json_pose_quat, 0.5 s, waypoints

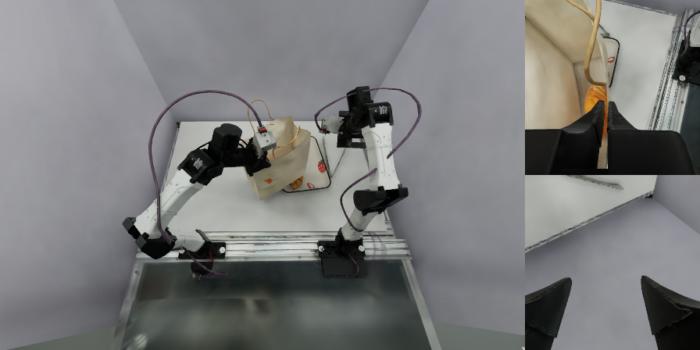R 375 -340 352, 47 -21 -86, 87 -7 49, 86. L 215 21 385, 32 -84 -44, -94 -33 -4, 3. Camera -172 46 972, 50 -1 -86, -1 -100 0
{"right": {"position": [0.375, -0.340, 0.352], "rotation": [0.243, 0.723, 0.637, 0.110], "gripper": 0.086}, "left": {"position": [0.215, 0.021, 0.385], "rotation": [0.294, 0.686, -0.497, 0.443], "gripper": 0.003}}

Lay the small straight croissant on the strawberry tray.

{"right": {"position": [0.347, -0.416, 0.424], "rotation": [0.317, 0.743, 0.550, 0.212], "gripper": 0.087}, "left": {"position": [0.126, -0.087, 0.365], "rotation": [0.357, 0.599, -0.629, 0.345], "gripper": 0.000}}
